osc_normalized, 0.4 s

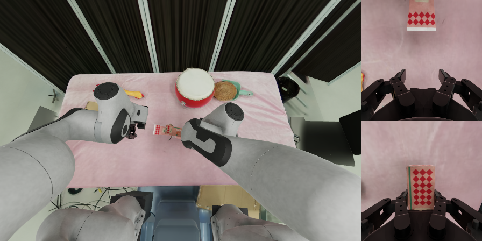R 374 -59 109, 1 28 -96, -100 2 -1, 44. L 380 232 151, 0 0 -100, -100 1 0, 68. Camera 154 6 857, 37 2 -93, 8 -100 1

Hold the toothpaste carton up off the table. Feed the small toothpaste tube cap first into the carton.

[-0.003, 0.001, 0.027, 0.294, -0.002, 0.005, 0.90, 0.004, 0.076, 0.028, 0.000, 0.000, 0.000, -0.60]
